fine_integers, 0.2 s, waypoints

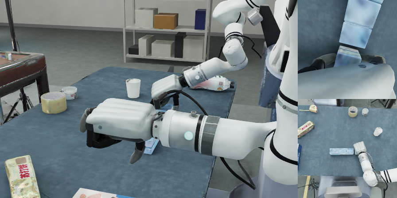R 356 -114 22, 0 0 -100, 96 26 0, 46, tips 0 94 127, -11 133 144, -16 84 81, -32 81 71, -50 77 73. L 335 384 179, 40 -53 -75, 89 3 45, 98, tips 14 72 137, 26 159 141, 29 87 84, 40 81 67, 53 86 53. Camera 107 864 474, 28 -89 -36, -96 -30 0
35610,-11413,2170,-19022,-24941,-39,4598,6,9363,12697,-1096,13285,14354,-1574,8360,8127,-3194,8082,7097,-5038,7721,7268,33505,38413,17869,17999,16176,-782,9799,1443,7202,13739,2612,15941,14125,2893,8681,8431,3987,8087,6714,5317,8596,5336

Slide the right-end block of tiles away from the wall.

35623,-13349,2174,-18983,-24984,-17,3915,5,9360,12700,-1096,13285,14354,-1574,8360,8127,-3194,8082,7097,-5037,7721,7268,33506,38413,17869,17999,16176,-782,9800,1443,7202,13738,2611,15943,14125,2893,8681,8431,3987,8087,6714,5317,8595,5336
